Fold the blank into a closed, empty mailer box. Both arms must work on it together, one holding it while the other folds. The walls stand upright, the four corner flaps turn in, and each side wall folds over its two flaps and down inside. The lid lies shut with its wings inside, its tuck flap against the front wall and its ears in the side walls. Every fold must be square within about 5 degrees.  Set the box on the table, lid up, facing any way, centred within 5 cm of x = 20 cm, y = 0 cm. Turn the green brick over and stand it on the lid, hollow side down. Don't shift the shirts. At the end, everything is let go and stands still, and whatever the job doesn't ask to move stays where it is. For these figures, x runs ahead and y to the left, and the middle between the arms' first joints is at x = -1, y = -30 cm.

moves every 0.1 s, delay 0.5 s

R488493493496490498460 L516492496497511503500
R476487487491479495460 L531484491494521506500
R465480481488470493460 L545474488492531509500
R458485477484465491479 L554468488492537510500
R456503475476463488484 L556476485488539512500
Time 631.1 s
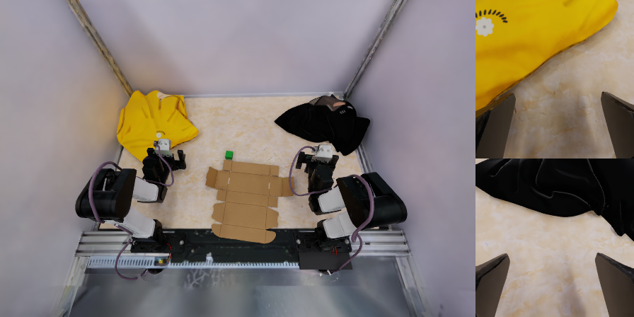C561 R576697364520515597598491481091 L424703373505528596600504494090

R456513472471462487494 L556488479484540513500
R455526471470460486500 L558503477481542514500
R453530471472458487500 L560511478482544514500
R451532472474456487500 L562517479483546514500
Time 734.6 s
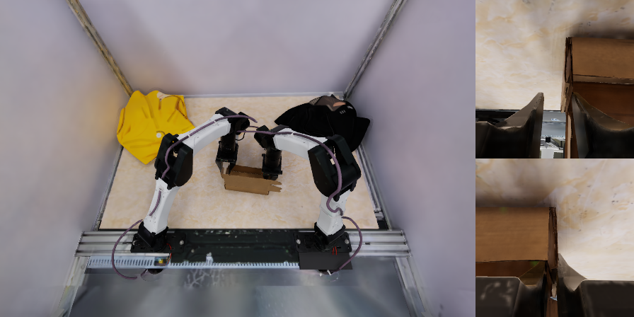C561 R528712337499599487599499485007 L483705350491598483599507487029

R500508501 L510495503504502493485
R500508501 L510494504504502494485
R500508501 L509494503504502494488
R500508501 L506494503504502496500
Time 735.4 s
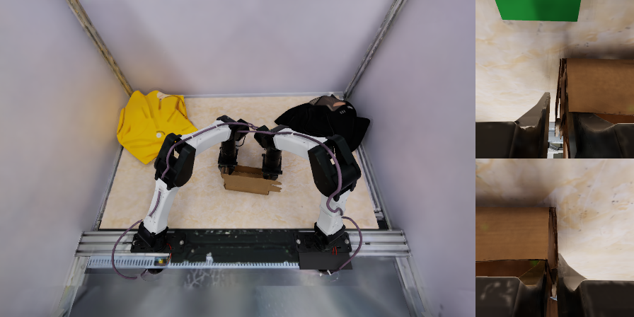C561 R528712337499599487599499485007 L484712347494598482599504487015

R500508501 L500497498499500500485
R500508501 L499498498499500500492
R500508501 L499499499499499500493
R500508501 L500499498499499500493
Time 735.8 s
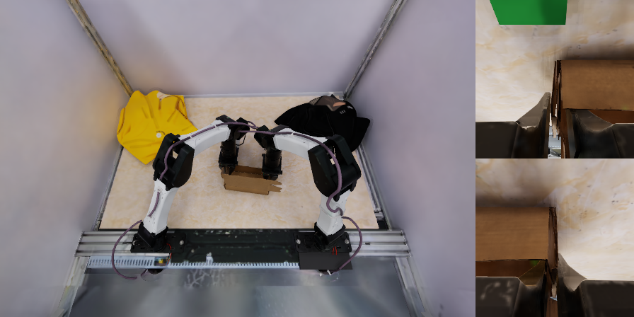C561 R528712337499599487599499485007 L485712349497599485599501486015

R500508501 L500499498499499500493
R500508501 L500501498
R500508501 L499503498
R500508501 L500503498
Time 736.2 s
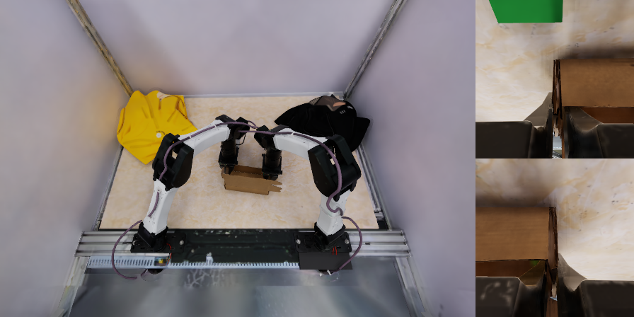C561 R528712337499599487599499485007 L485711349497599486599501485007

R500508501 L500503497
R500508501 L500503497
R500508501 L500503497
R500508501 L499503498
R500508501 L499502498
R500508501 L499502498
R500508501 L500502498
R500508501 L500502498
R500508501 L500502498
R500508501 L500502498
R500508501 L500502498
R500508501 L500502498
R500508501 L500502498
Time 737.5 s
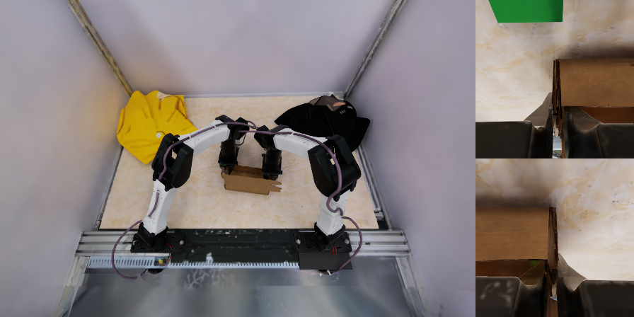C561 R528712337499599487599499485007 L485711349498599486599500485007

R500508501 L500502498
R500508501 L500502498
R500508501 L500502499
R500508501 L500501499
R500508501500500501516
R500508501500500501516 L500501499
R500508501500500501514
R499505503
R498503504
R498501502
L499501500
R500490501 L498501501
R501479503 L498501501
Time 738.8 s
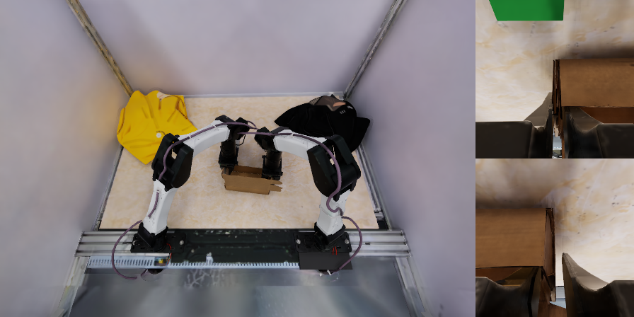C561 R529714336499599486599499485022 L486711349498599485599500487007

R502470504 L498501501
R502461506501499500500
R503458505
R505455504
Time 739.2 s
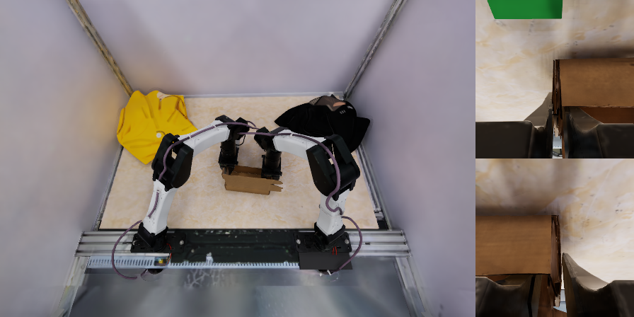C561 R528715337498599487599500485022 L486711348498599485599500487007

R511454503504504500528
R517454503506509499528
R523455501508514498521
R525456502509517497500
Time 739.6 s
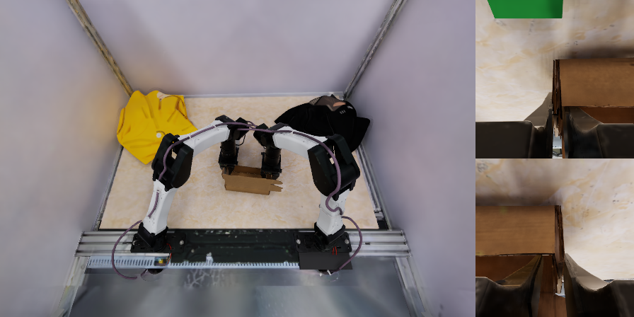C561 R528711338499599487599499486022 L486711348498599485599500487007

R523463496511522496500
R520470489512525496500
R515480488510520496500
R510488493507514497500
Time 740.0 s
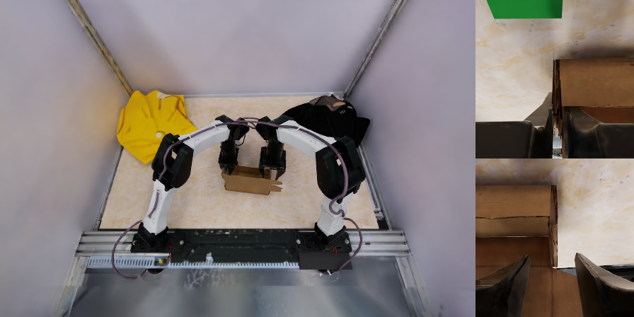C561 R529701339498599489599500483049 L486711348498599485599500486007

R505493500504508498500
R504498500502505498500
R504497500502504498500
R504497500502503498500
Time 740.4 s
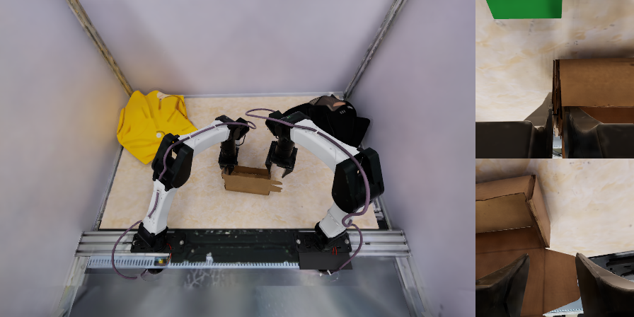C561 R535691338498600498594502466050 L486711348498599485599500486007

R504497501502502498500
R503496501
R502496500
R501497499
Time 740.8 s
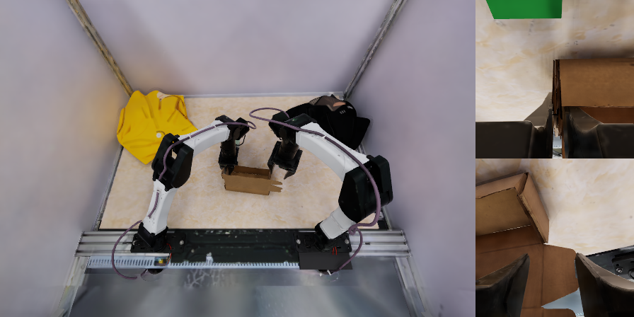C561 R536690337498600501591502459050 L486711348498599485599500486007

R500498499
hold
hold
hold
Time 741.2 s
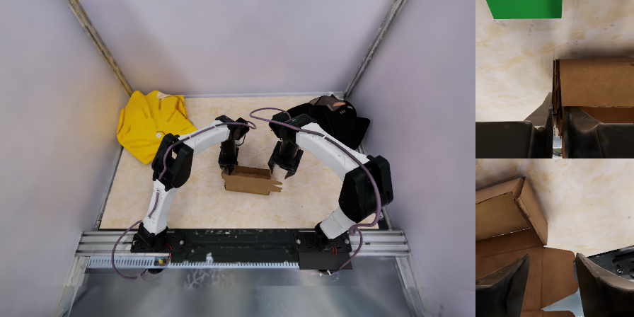C561 R537690338500600503590501456050 L486711348498599485599500486007

hold
hold
hold
R494505516499494503464
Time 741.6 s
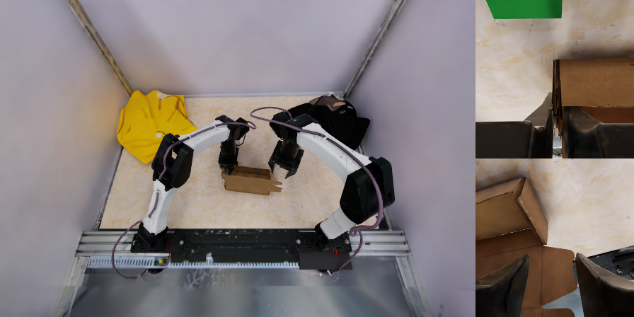C561 R537689338500600504590501456050 L486711348498599485599500486007

R488511531499488506464
R481515546499482509474
R478519553499479512500
R473526545502477513500
R469533535504476513500
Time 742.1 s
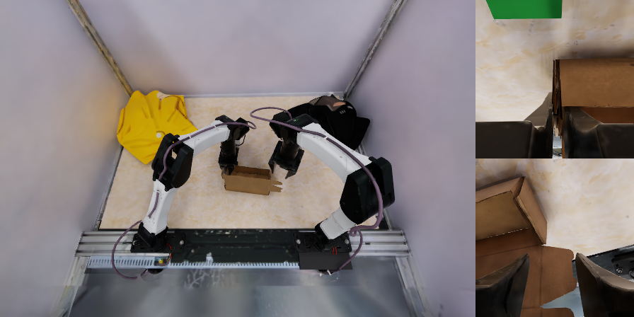C561 R537689337501600503590501456045 L486711348498599485599500486007

R474531521504481510500
R479525514503487508500
R483521508503492507500
R485520503502494505500
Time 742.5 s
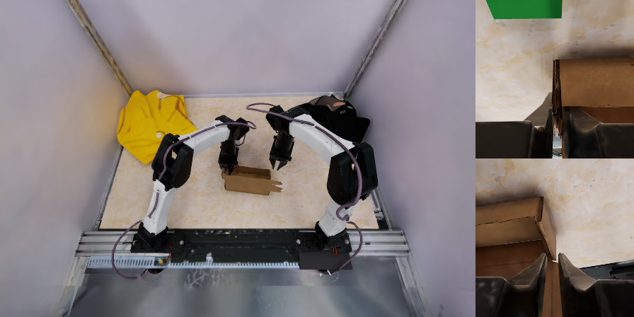C561 R534694348497600500595503468014 L486711348498599485599500486007

R487517498500495504500
R488512496500496504500
R489509494500496504500
R490508492500497504500
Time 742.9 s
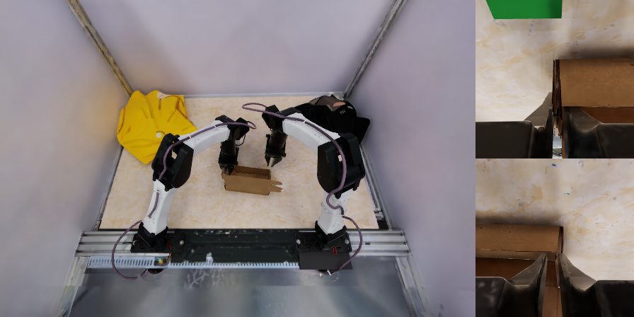C561 R530701354491600501598509481014 L486711348498599485599500486007

R490504492500497504500
R489504490500497504500
R489504490499497503500
R490504490499497503500
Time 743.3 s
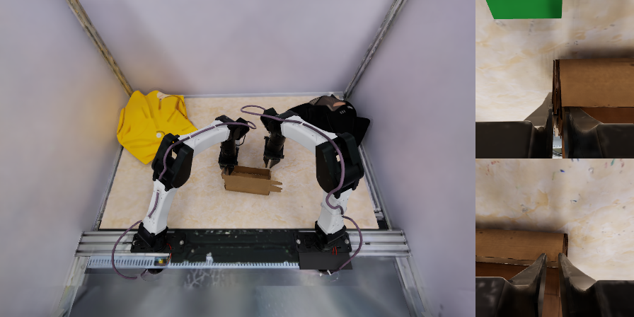C561 R528705354490599502598510483014 L486711348498599485599500486007

R490504491498497503500
R490504491498497503500
R490504491498497503500
R490504491498497503500
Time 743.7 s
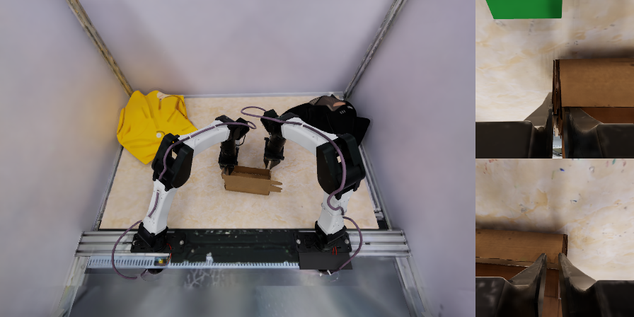C561 R528705353489599503598511484014 L486711348498599485599500486007

R490504491497498503500
R491504492497498503500
R491504492497498503500
R491504492497498503500
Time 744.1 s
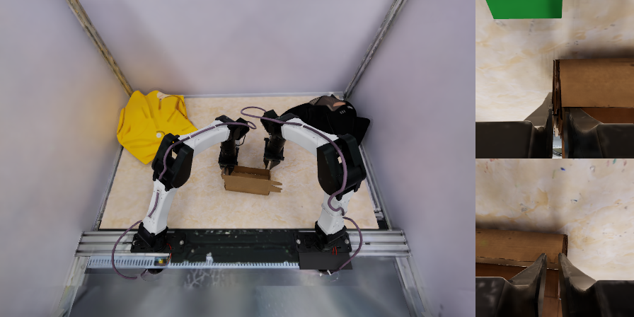C561 R528705353489599504598511484014 L485711348498599485599500486007

R491504492497498503500 L501500500501500500509
R491504492497498503500
R491504492497498503500
R491504492497498503500
R491504492497498503500
R491504492497498503500
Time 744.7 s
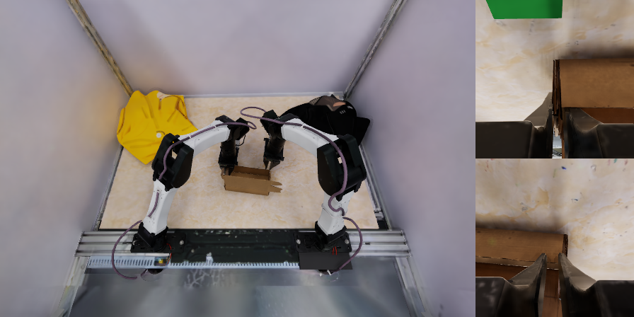C561 R528705353489599504598511485014 L485711348498599485599500486007

R491504492497498503500
R491504492497498503500
R492504491497498503500
R492504491497498503500
R492504490497498503500
R492504490497498503500
R493504490497498503500
R493504490497498503500
R493504490497498503500
R493504490497498503500
R493505490496498503500
R493505490496498503500
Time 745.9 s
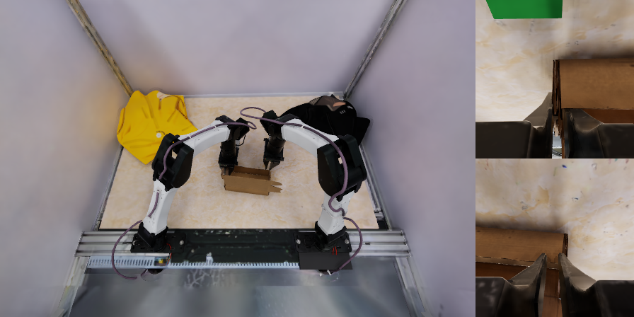C561 R528705353489599504598511485014 L485711348498599485599500486008

R493504491496498503500
R493505491496498502500
R493505490496498502500
R492505491496498503500 L499500500500500500514
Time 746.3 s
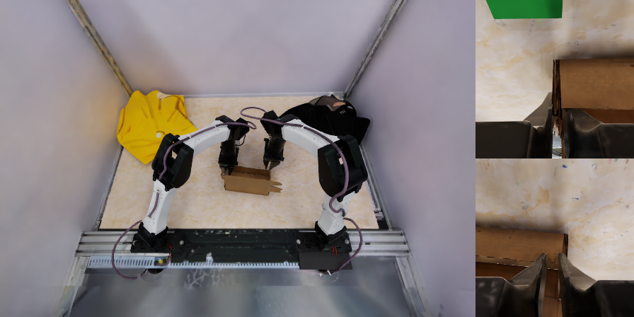C561 R528705353489599505598512485014 L485711348498599485599500486008

R492505491497498503500
R492505491497498503500
R493505491496498502500 L503499502500500498491
R493505490496498502500 L504499502500500498490
R493505490496498502500 L504499502500500498492
R493505491496498502500 L503499502
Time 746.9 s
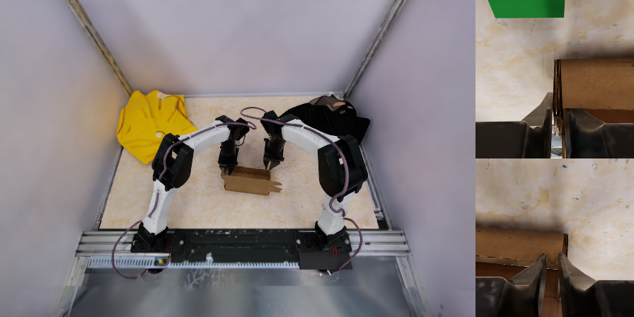C561 R528705353489599505598512485014 L485711348497599484599501486015

R493505491496498502500 L502499502
R493505492496498502500 L502499502
R493505492496498503500 L503499502
R493504492496498503500 L502499502
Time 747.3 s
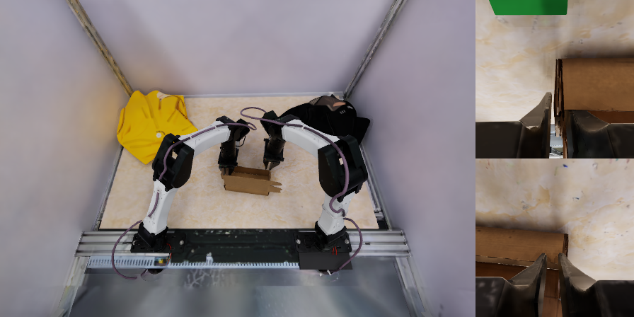C561 R528705353489599505598512485014 L485712348496599484599502485012

R493504492497499502500 L502499502
R493505492497499502500 L502499502
R493505492497499502500 L502499502
R494504492497499502500
R495504494497499502500 L500500500500500500488
R498502499 L500501499500500500488
R498502500 L500501500500499500491
R499502499 L501501501501498500493
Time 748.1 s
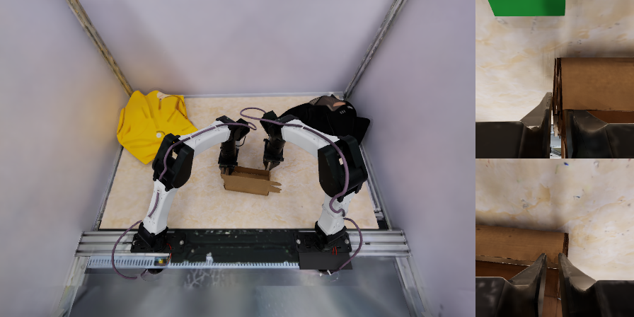C561 R527705352489599504598512485014 L485711348496599485599501485012

R499502500 L501501501501497500493
R499502500 L501501501501497500493
R499502500
R500502500
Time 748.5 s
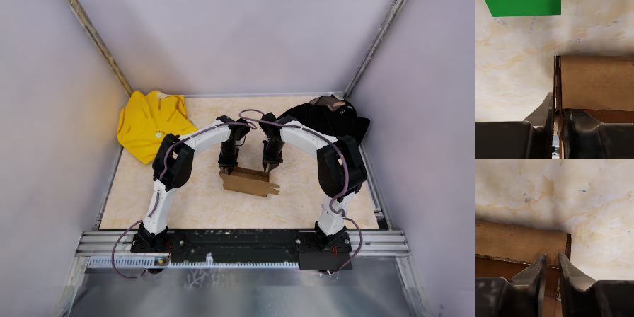C561 R526706350488599503598513486014 L485711348496599484599501483008

hold
R500502499
hold
R500502500
R500502500
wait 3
R502496506
R505490513
R513475509499500501518
R521461503500500500518
R526457488500506497531
R530457477500512493519
R530458471502517490514 L498501500500503500493
R530465472503521488500 L498500500500505500493
R530471475504523486500 L498500500500505500493
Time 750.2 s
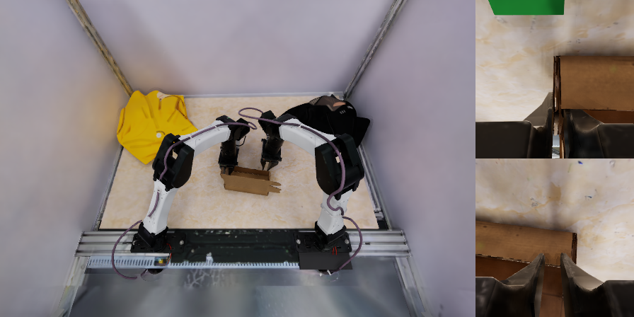C561 R525705352485599501598515486025 L485711348496599484599501486008

R529474476504523485500 L498501500500505500493
R524480486505517488500 L498500500500505500493
R521485495505512490500 L498500500500504500493
R517490503506507492500 L498500500500504500493
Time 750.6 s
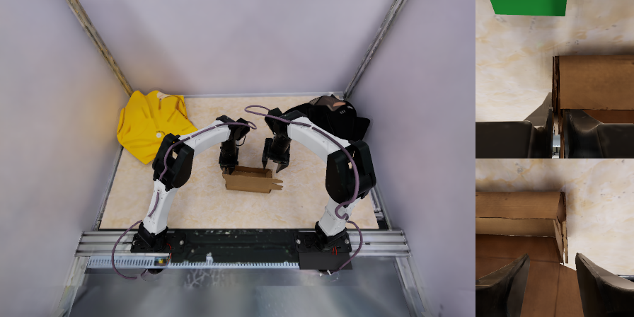C561 R529697346486599498597514479050 L486711348497599484599501490007

R515492506506504493500 L498500500500504500493
R515492507506503493500 L498501500500504500493
R514492507506502494500 L498500500500503500493
R513492507506501495500 L498500500500503500493
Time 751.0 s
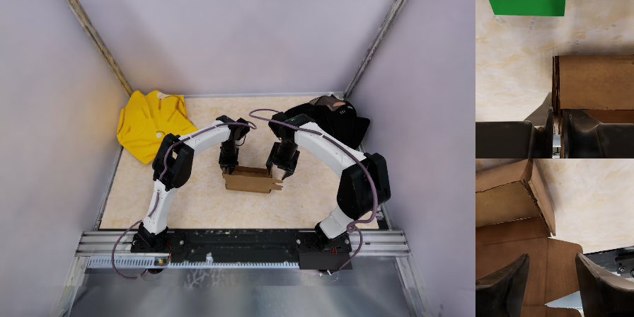C561 R534690336493600498592505460050 L486711348497599484599501489007

R510492507506501496500
R507494506504500497500
R503497505
R500499504
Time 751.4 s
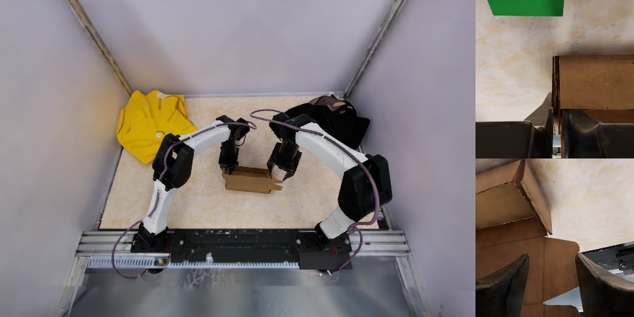C561 R535690336496600498590503457050 L486711348497599484599501488007

R499499504
R498500502
R498501501
R499502501
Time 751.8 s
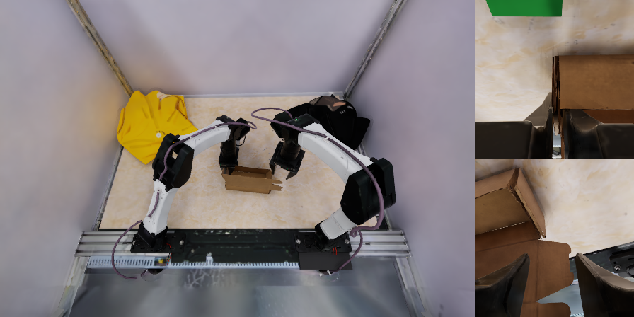C561 R538688336500600502590501457050 L486711348498599484599500487007

R499502500
R499502500
R499502500
R499502500
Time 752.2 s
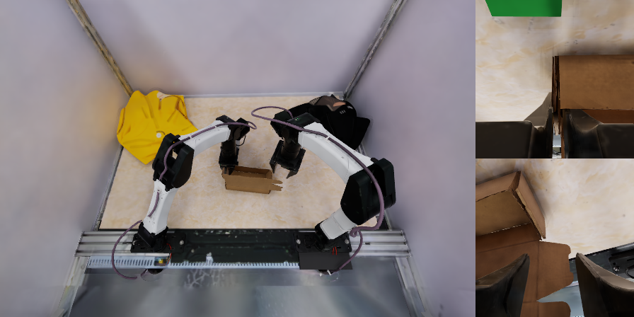C561 R538687337501600504590501457050 L486711348498599484599500487007

hold
hold
hold
hold
R494506501498494502492
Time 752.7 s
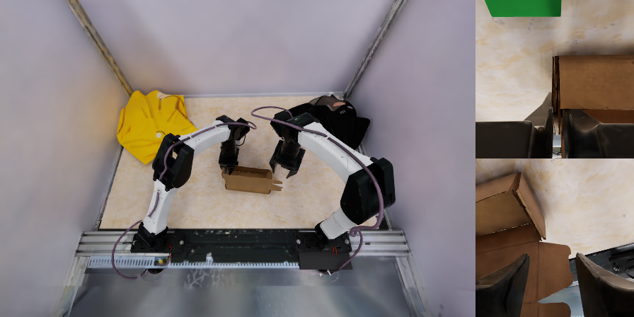C561 R538688337501600503590500457050 L486711348498599484599500487007

R490511502496488502492
R486516503494483502494
R482518504493479503500
R481517504493478504500
R479516502494476504500
R483516500496482504500
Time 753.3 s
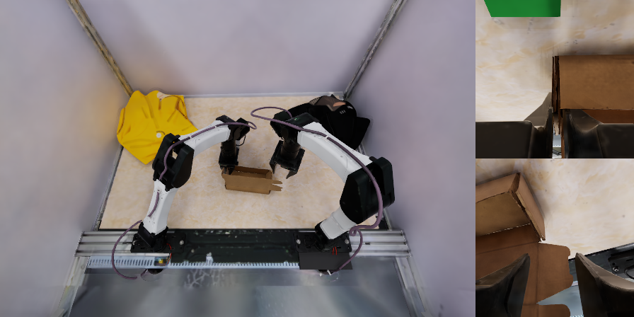C561 R538689337501600502591500458046 L486711348498599484599500486007

R487516498498488503500
R490516497500494503500
R492519496500496502500
R494524493499497501500
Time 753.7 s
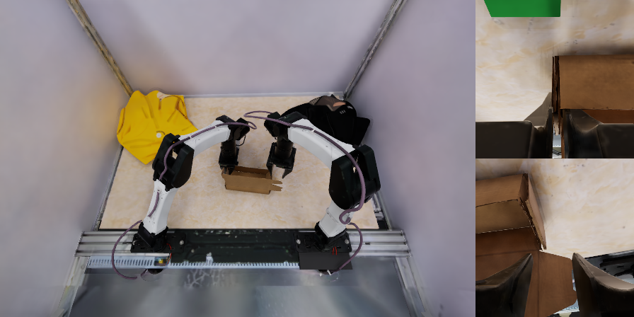C561 R535695339501600494596497474043 L486711348498599484599500486007

R495527492
R495527492
R495525493
R495520494
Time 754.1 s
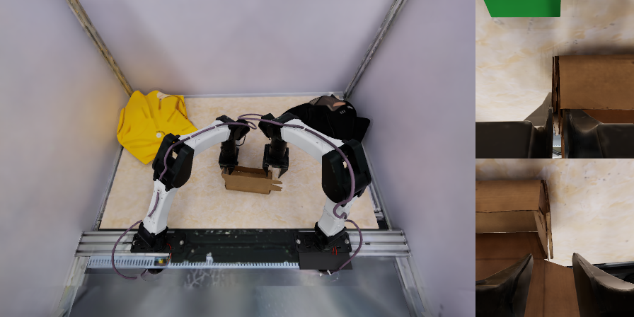C561 R531699340499600492599499484043 L486711348498599484599500486007

R495517494
R495515494
R496515492
R497516491
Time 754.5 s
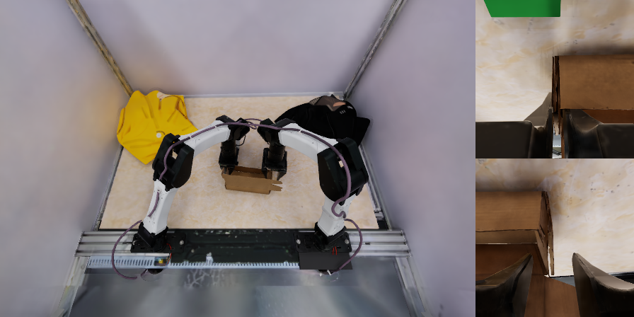C561 R531705340500600492599499485043 L486711348498599484599500486007

R497513491
R497510492
R497507492
R497506491
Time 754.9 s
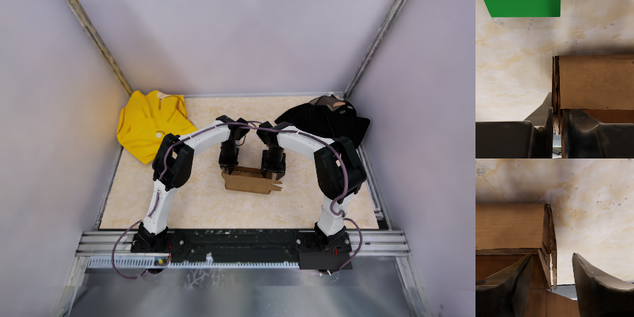C561 R530709340499600493599500486043 L486711348498599484599500486007

R498505490
R499505490498499500472
R499504491498499500472
R500502495499500500479
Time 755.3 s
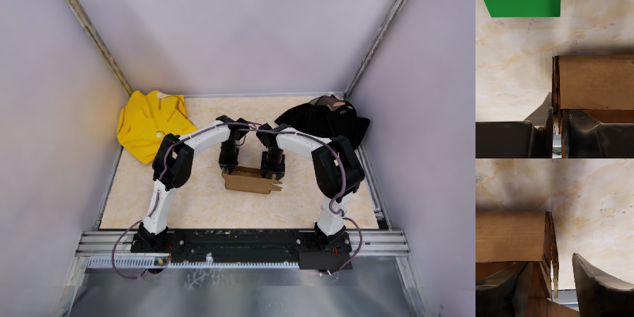C561 R530711340499600493599500486043 L486711348498599484599500486007

hold
R500499500500500500485
R500499500500500500486
R501499500500500500493
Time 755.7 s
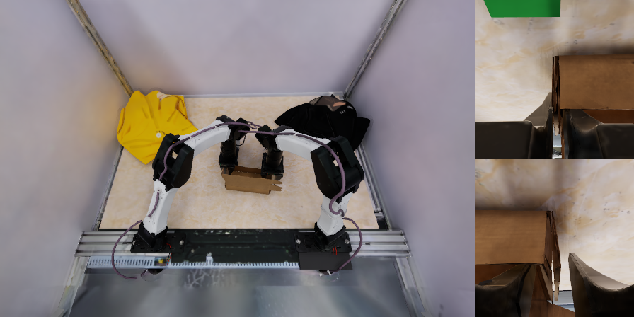C561 R530712339499600492599500487026 L486711348498599484599500486007

R502499500500500499494
R502499500500500499494
R502499500500500499494
R502502500
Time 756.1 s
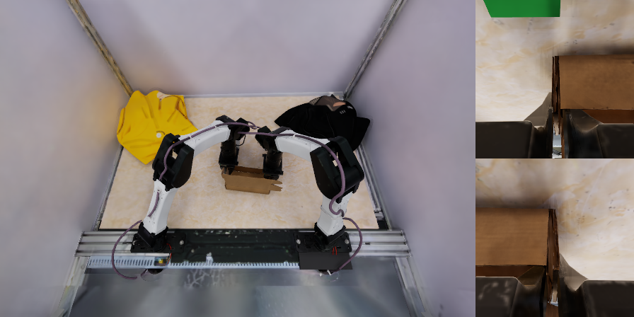C561 R529713338498600491599501487008 L486711348498599484599500486007

R502504499
R502504500
R502504499
R502503499
R502503499
R502503500
R502503499
R502503499
R502503499
R502503500500500499516
R502503500500500499516
R502503500500500499514
R500501502
R499500504
R499500503
R498500503
R499489504
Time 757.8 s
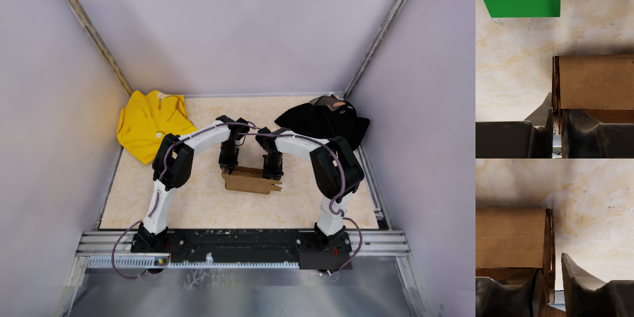C561 R530714337499600490599500487021 L486711348498599484599500486007

R499479505499500501500
R500469507
R501462507498500501500
R503460503497500501500
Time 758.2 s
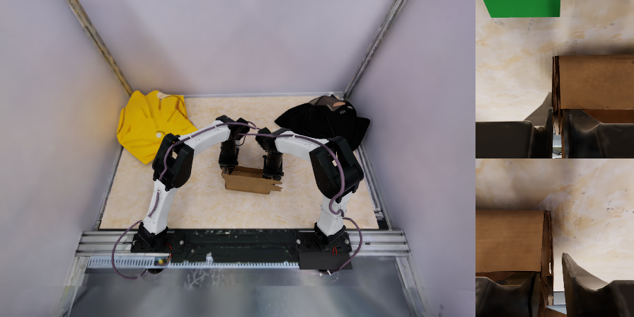C561 R530714337499600491599500487022 L486711348498599484599500486007

R505459501496500501500
R512460499498505500528
R518460497501510500528
R522460496504515499521
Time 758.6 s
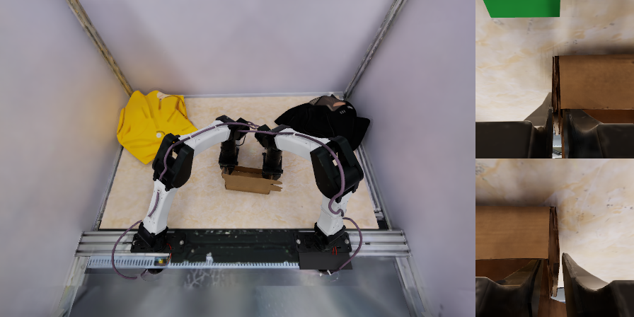C561 R529710339499600491599500487022 L486711348498599484599500486007

R524457498507518499500
R521463493510522498500
R519471487511526498500
R514482486508521498500
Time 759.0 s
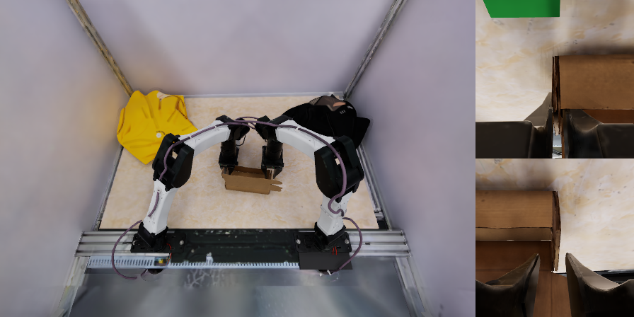C561 R529702341499599490599499486039 L486711348498599484599500486007

R509489491505515499500
R504493499503509499500
R503498499501505499500
R503498498501504500500
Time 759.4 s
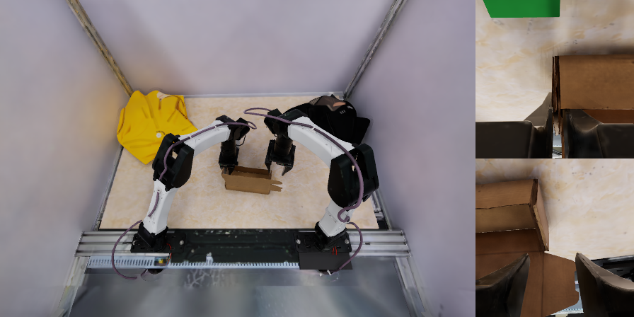C561 R535692341499600497596500472050 L486711348498599484599500486007

R503498498
R502497498
R502496500
R501496501
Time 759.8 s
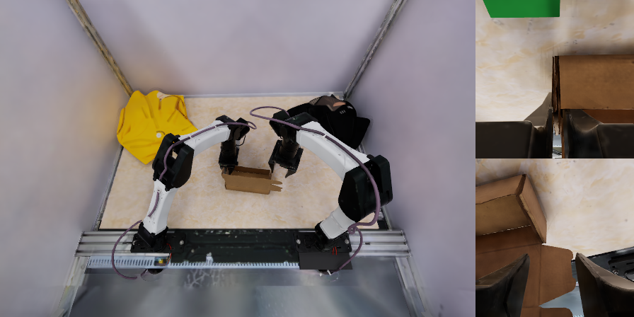C561 R537689338500600503592501460050 L486711348498599484599500486007

R501497500
hold
hold
hold
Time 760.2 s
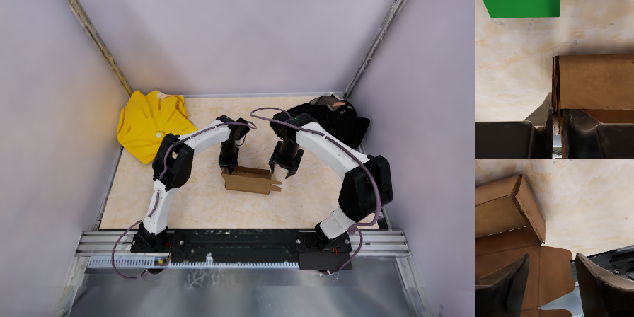C561 R537689338500600502591501458050 L486711348498599484599500486007

hold
hold
hold
R502500493502510500511
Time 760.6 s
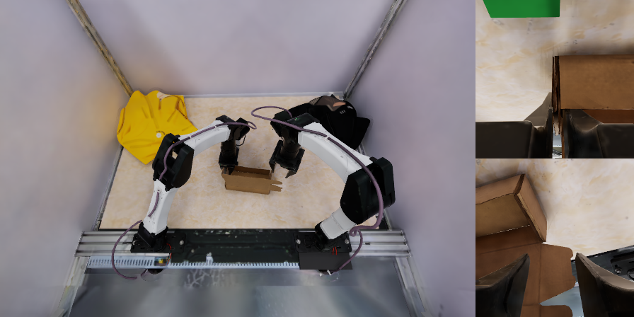C561 R537688338500600504590502457050 L486711348498599484599500486007

R503499487506520500511
R503497482509529501508
R501493483513533502500
R495495486510532503509
R491500486506530503509
R489504486503528503506
R490506484502527503500
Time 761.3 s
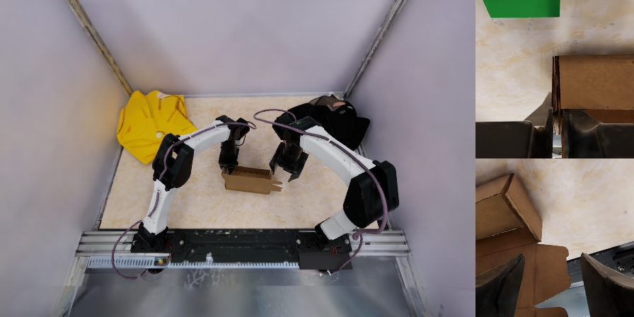C561 R539689334501600504585501448060 L486711348498599484599500486007

R481503491502520502500
R473500500502513502500
R466500506501507501500
R463500510501504501500
